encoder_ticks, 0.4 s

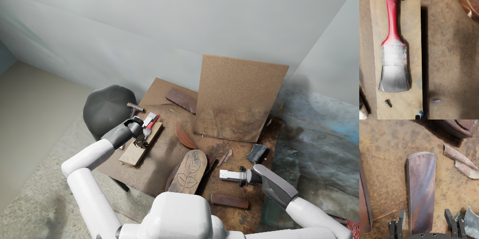R joints 58 80 -90 -117 3 40 42, 343 -319 79, 25 -1 -97, 97 -7 25, 70. L joints -82 41 103 -75 -116 68 24, 472 247 95, -1 0 -100, -41 -91 1, 4. Camera 18 25 1260, 49 1 -87, 7 -100 2
2704,2953,1029,721,2086,2500,2529,70,1120,2517,3220,1196,733,2820,2325,4

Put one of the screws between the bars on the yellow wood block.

2704,2953,1029,721,2086,2500,2529,70,1082,2476,3288,1316,930,2823,2062,0
